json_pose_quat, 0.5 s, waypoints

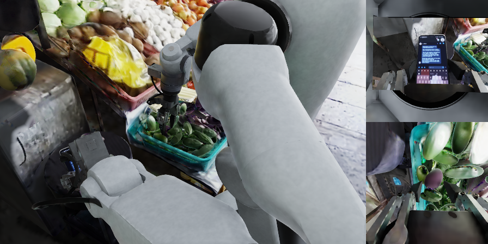R 381 -48 -61, 4 11 -99, 7 -99 -11, 55. L 293 340 138, 77 -21 -61, -28 -96 -2, 78. Camera -181 541 687, 48 -58 -66, -77 -63 0
{"right": {"position": [0.381, -0.048, -0.061], "rotation": [0.057, -0.997, -0.036, -0.023], "gripper": 0.055}, "left": {"position": [0.293, 0.340, 0.138], "rotation": [0.055, 0.887, -0.128, 0.440], "gripper": 0.078}}

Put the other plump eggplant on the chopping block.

{"right": {"position": [0.383, -0.048, -0.063], "rotation": [0.055, -0.998, -0.035, -0.023], "gripper": 0.021}, "left": {"rotation": [0.054, 0.887, -0.127, 0.440], "gripper": 0.061}}
